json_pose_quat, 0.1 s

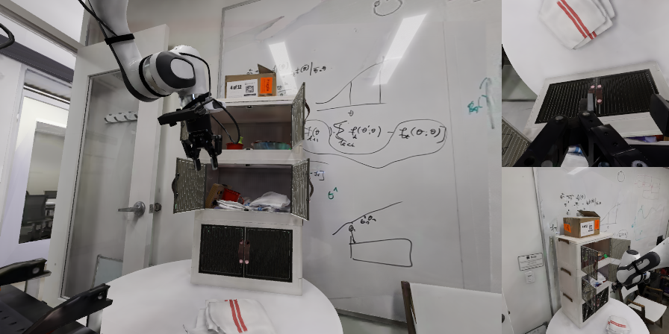R 527 -45 476, 31 -5 -95, -3 100 -7, 56. Camera 4 -448 415, 90 43 10, 43 -90 3
{"arm": {"position": [0.527, -0.045, 0.476], "rotation": [0.158, -0.022, 0.987, -0.030], "gripper": 0.056}}

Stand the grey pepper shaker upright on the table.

{"arm": {"position": [0.595, -0.052, 0.546], "rotation": [0.271, 0.056, 0.961, -0.017]}}
